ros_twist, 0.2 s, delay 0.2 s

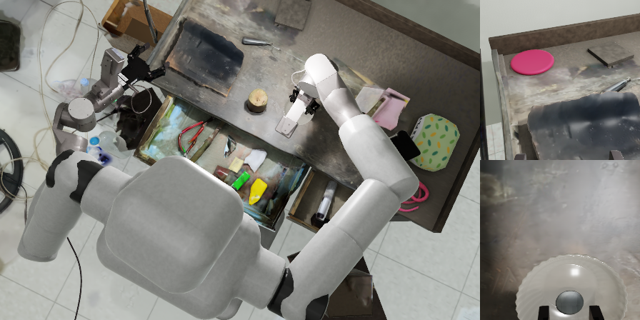R 464 -83 40, -1 -1 -100, 12 99 -1, 34. L 363 338 163, 92 -25 -29, -27 -96 -2, 70. Camera 67 -79 1259, 14 7 -99, 47 -88 0

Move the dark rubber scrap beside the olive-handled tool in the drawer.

right_twist: {linear: {x: -0.242, y: 0.086, z: -0.016}, angular: {x: 0.02, y: 0.03, z: 0.25}}
right_gripper: {position: 0.038}
left_twist: {linear: {x: 0.000, y: 0.000, z: 0.000}, angular: {x: 0.00, y: 0.00, z: 0.00}}
left_gripper: {position: 0.070}
